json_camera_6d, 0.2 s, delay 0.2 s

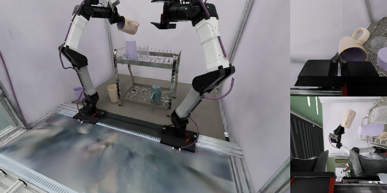R 44 -401 624, -55 -44 71, -1 85 53, 80. L -156 -509 855, 82 -25 51, 39 90 -18, 4. Camera 584, 0 -86 -51
{"right": {"position": [0.044, -0.401, 0.624], "rotation": [0.836, -0.281, 0.471, -0.010, 0.850, 0.526], "gripper": 0.080}, "left": {"position": [-0.156, -0.509, 0.855], "rotation": [0.409, -0.349, -0.843, 0.391, 0.902, -0.183], "gripper": 0.004}}

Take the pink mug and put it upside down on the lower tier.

{"right": {"position": [0.044, -0.401, 0.624], "rotation": [0.836, -0.281, 0.471, -0.010, 0.850, 0.526], "gripper": 0.080}, "left": {"position": [-0.125, -0.533, 0.779], "rotation": [0.235, -0.070, -0.969, 0.325, 0.946, 0.011], "gripper": 0.000}}
